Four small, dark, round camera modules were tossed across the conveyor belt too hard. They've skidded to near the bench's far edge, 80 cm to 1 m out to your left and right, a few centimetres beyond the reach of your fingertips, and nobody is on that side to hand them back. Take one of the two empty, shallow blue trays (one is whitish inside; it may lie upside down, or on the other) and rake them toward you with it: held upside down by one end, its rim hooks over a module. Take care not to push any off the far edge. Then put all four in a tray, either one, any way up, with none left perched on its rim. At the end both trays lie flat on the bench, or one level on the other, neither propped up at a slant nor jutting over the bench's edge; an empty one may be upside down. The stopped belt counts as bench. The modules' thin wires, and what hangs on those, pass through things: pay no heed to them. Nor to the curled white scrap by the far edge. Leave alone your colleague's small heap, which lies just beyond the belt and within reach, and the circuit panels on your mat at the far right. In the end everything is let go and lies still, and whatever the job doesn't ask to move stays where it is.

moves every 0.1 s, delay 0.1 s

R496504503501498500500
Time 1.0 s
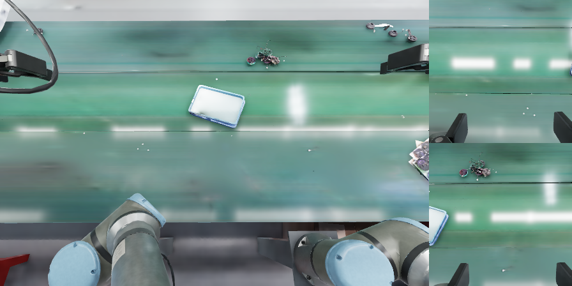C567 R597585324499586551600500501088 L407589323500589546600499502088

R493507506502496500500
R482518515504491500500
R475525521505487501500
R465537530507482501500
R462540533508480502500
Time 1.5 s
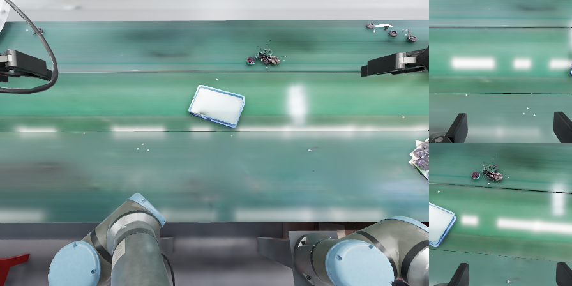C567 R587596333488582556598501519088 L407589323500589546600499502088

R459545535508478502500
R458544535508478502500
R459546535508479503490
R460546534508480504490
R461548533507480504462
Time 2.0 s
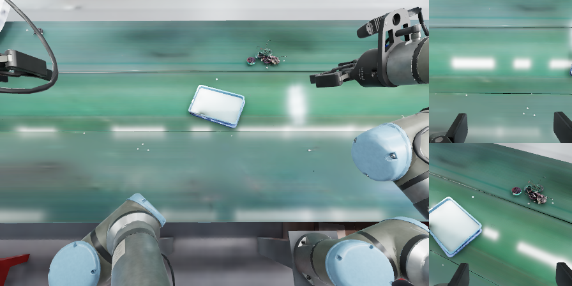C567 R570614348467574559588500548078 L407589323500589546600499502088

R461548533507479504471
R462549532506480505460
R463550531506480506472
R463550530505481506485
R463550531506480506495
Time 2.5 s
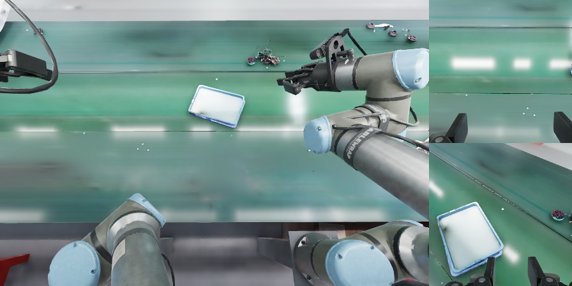C567 R551639364441564550565501576033 L407589323500589546600499502088

R463549531505481506500
R464551531505481506500
R466550529504482506500
R467549528504482506500
R472540523502485506500
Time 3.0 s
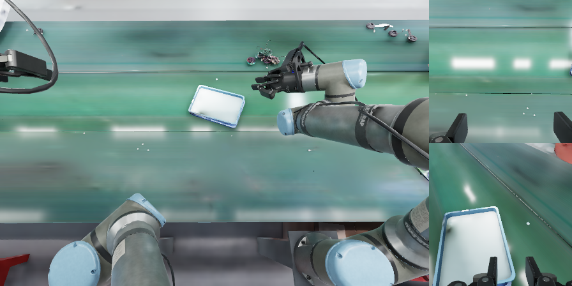C567 R535661377423554534541500591033 L407589323500589546600499502088

R477534520502488505500
R485522513501492503500
R490515509501495502500
R496506503
R498503501
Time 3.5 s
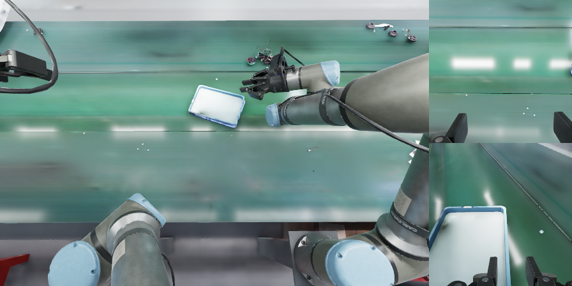C567 R529669382418550527531500595033 L407589323500589546600499502088

hold
hold
R497504501
R494508501
R489517502
R486521503
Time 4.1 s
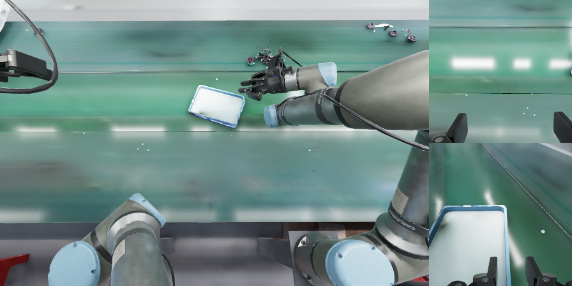C567 R527673382418550527531500595033 L407589323500589546600499502088

R489522502
R493518501
R498515500
R498514501
R500511501
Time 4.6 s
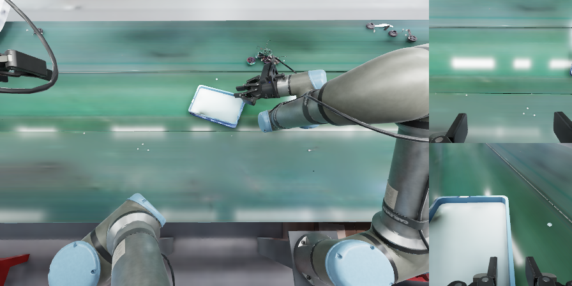C567 R524681383418550527531500595033 L407589323500589546600499502088

R500508501
R500504500500499500486
R499502500500499500486
R500501500500500500469
R500501500500500500481
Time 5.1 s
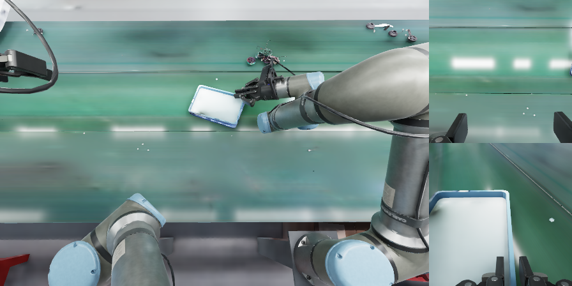C567 R524682383418550526530500595018 L407589323500589546600499502088

R500500500500500500483
R500501500500500500495
R500501500500500500495
R500500500500500500495
hold
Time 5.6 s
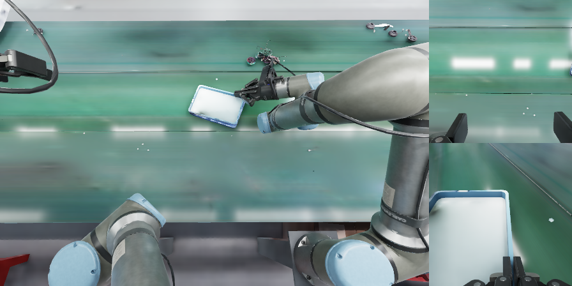C567 R524682383417550526530500595006 L407589323500589546600499502088

hold
R500492500
R501485500
R508473504496505502495
R516467509493510503495
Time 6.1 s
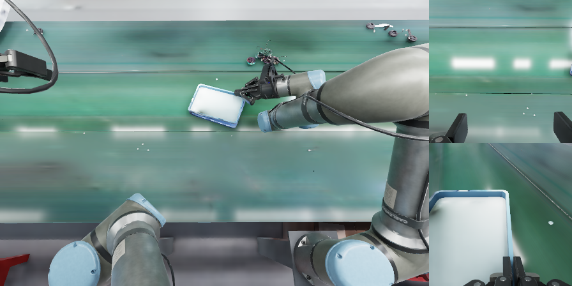C567 R526677383418550527533503594006 L407589323500589546600499502088

R531467517486518507495
R542472522483523509495
R552477528478529513495
R554477530478531514495
R556479531477531517495
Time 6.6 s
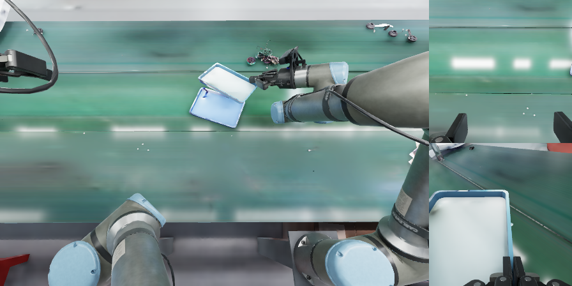C567 R546665394424547545563538568006 L407589323500589546600499502088

R557479530479531517495
R558480530479531519495
R557482530480531520495
R558481531481530522495
R558483531481530522495
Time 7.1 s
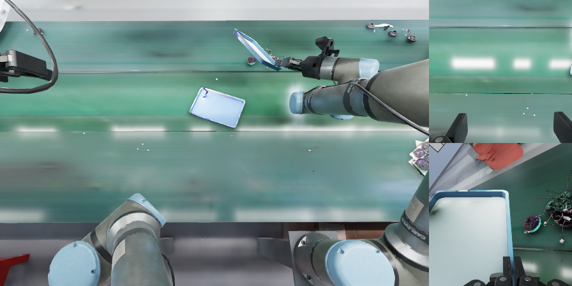C567 R569658407435544562568571521006 L407589323500589546600499502088

R558484531482530523495
R558485530484530524495
R558487530486530525495
R559488530486530526495
R558489530487529527495
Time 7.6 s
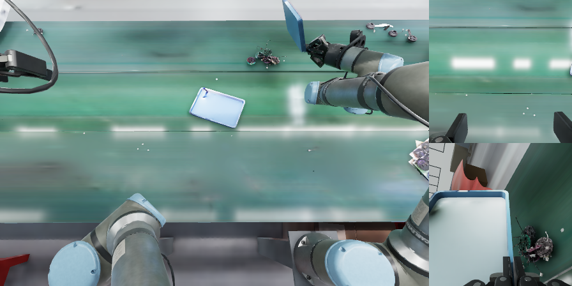C567 R599651422455540580528591470006 L407589323500589546600499502088

R559490530489529528495
R559491530491529529495
R559492530492529529495
R560493530493529530495
R559494530495529530495
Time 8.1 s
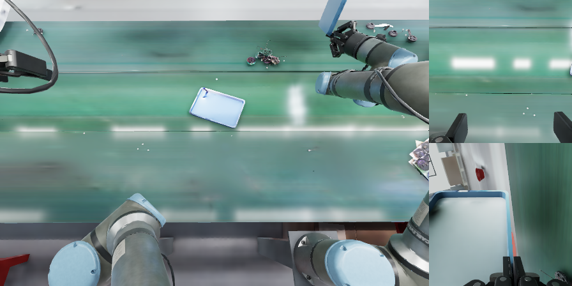C567 R626648436477536590468585458006 L407589323500589546600499502088

R560496530497528531495
R560496530498528531495
R561497530500528532495
R560498530501528532495
R560499530504527531495
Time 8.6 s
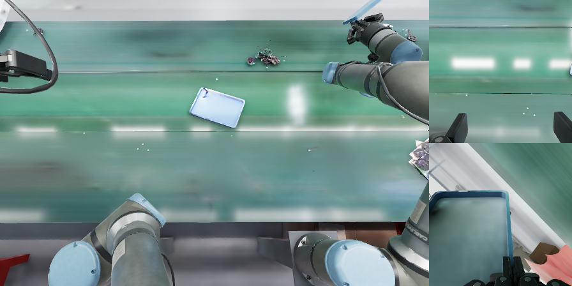C567 R650646448499533595421558479006 L407589323500589546600499502088

R560499529505527531495
R559500529506527531495
R559501528507526531495
R550501524508522525495
R542501520508518521495
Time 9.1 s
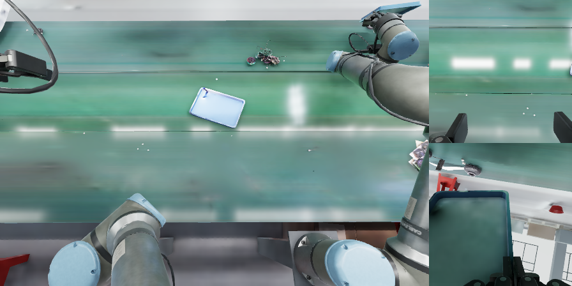C567 R677647461524529593403514520006 L407589323500589546600499502088

R528501513505512513495
R520500509504508509495
R508500503501504504495
R504499501
hold
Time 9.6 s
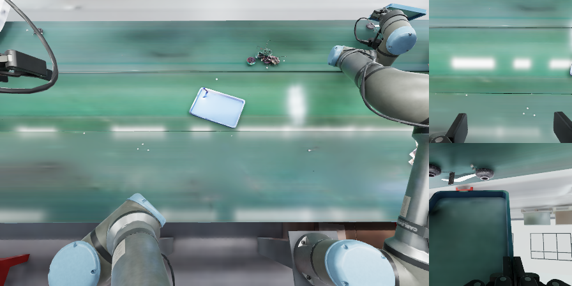C567 R685648465531529590406500533006 L407589323500589546600499502088

R500497500
R500497500
R500497500
R500498500
hold
hold
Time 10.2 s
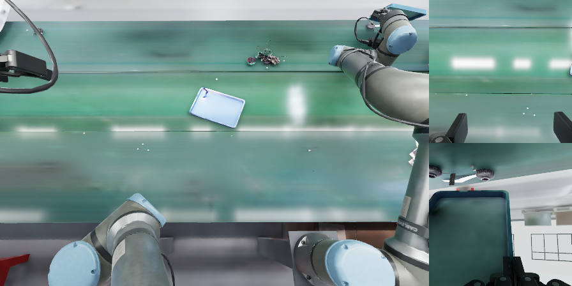C567 R685647465531528591406500533006 L407589323500589546600499502088

hold
R498507507500497500495
R496513514500494500495
R500520526500493499495
R506522532500494500495
R512518536500496500495
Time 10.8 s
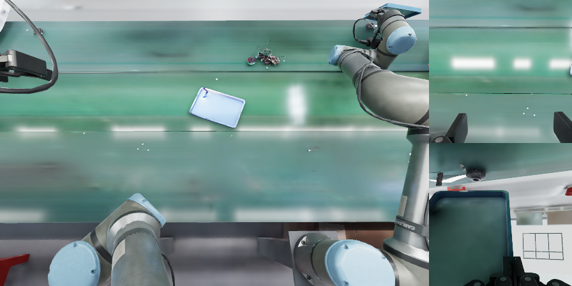C567 R685652475524527593403500525006 L407589323500589546600499502088

R514514533
R511515522
R506518511
R500520500499501500495
R497518495
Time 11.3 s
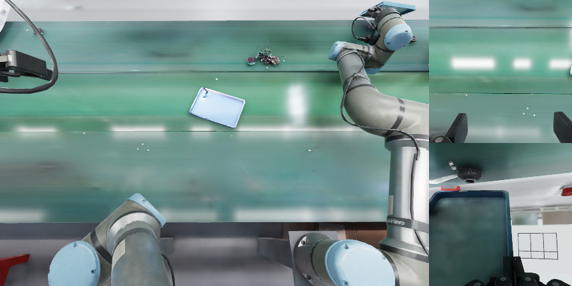C567 R688657482523527593403500524006 L407589323500589546600499502088

R489512488499505500495
R481503484500508500495
R469499484500517500495
R463499487500523500495
R457500486500524500495
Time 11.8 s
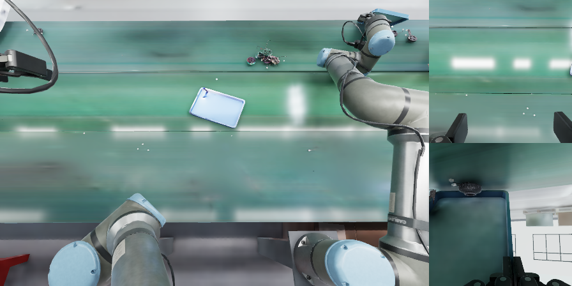C567 R677660475544528585411500546006 L407589323500589546600499502088

R458500483500521500495
R460500475500514500495
R461500469500509500495
R464501462500505500495
R464500461500503500495
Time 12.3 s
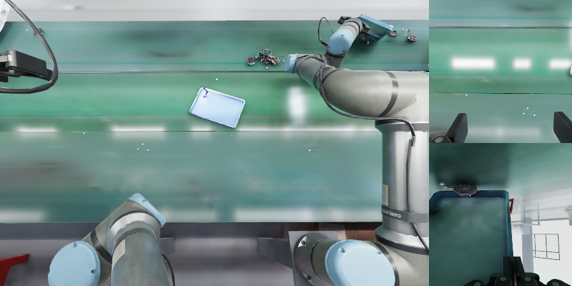C567 R659660462559528576421500562006 L407589323500589546600499502088

R471499468
R478498476
R492494493500501500495
R502489504
R517482510500499500495
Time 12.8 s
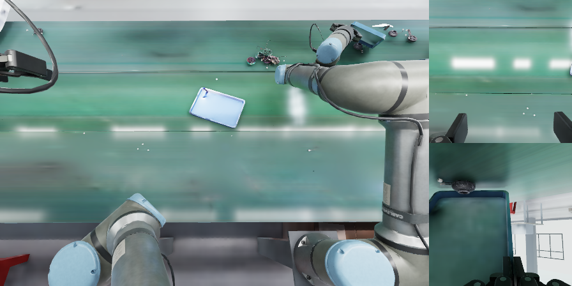C567 R653656456560528575422500563006 L407589323500589546600499502088

R527480508499497500495
R543485504499493500495
R554492502500490500495
R563500499500488499495
R563502500500488499495
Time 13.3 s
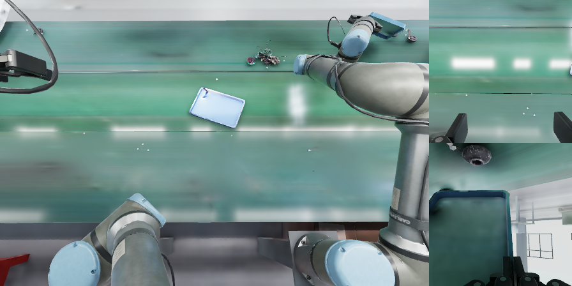C567 R675651458550528582414500552006 L407589323500589546600499502088

R563503500499488500495
R564503500499488500495
R557504499499489500495
R551504499500490500495
R535503499500493500495
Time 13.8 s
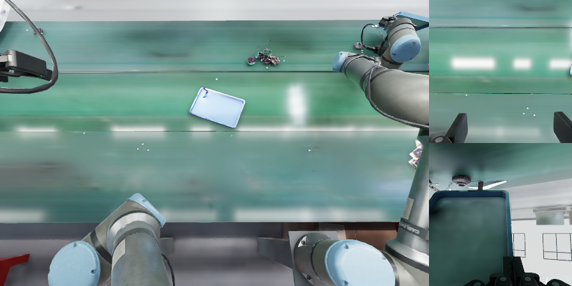C567 R699651458535528589407500537006 L407589323500589546600499502088

R524504500500496500495
R510504500
R505504500
R501504499
R500504499
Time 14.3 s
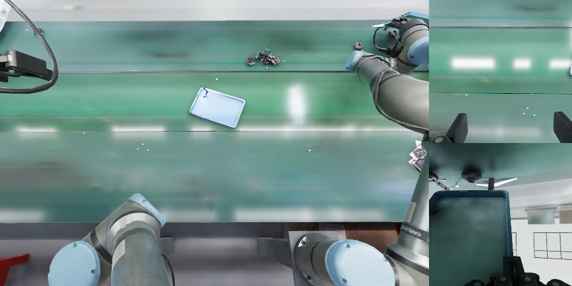C567 R705651458532527591406500534006 L407589323500589546600499502088

R500503500
R500502500
hold
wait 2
R508501498500503500495
R516503496500506500495
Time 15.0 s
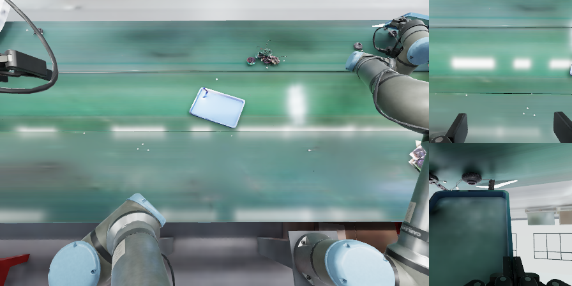C567 R706652457534528590406500535006 L407589323500589546600499502088

R526504502500509500495
R530505510500509500495
R528505522500506500495
R524505528500503500495
R515507525
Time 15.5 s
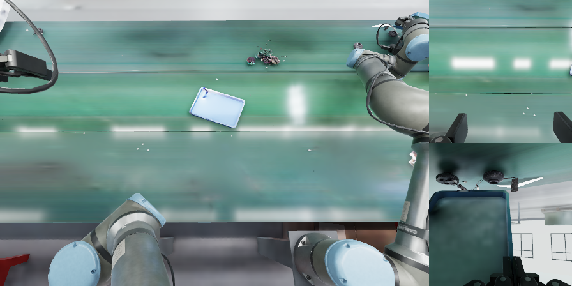C567 R717654464542528586410500544006 L407589323500589546600499502088

R510511516
R504516506
R501516501500501500495
R494511492500502500495
R488505486500503500495
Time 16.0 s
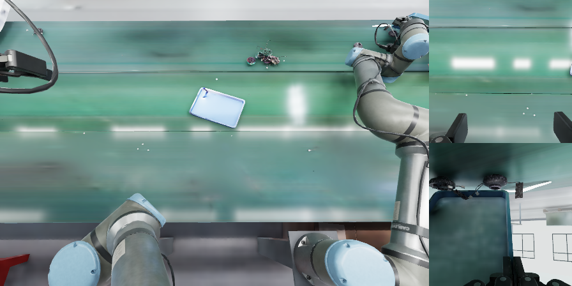C567 R720660467544528585411500546006 L407589323500589546600499502088

R479499479500504500495
R476496476500505500495
R473496471500505500495
R472495469501505500495
R470496466501504500495
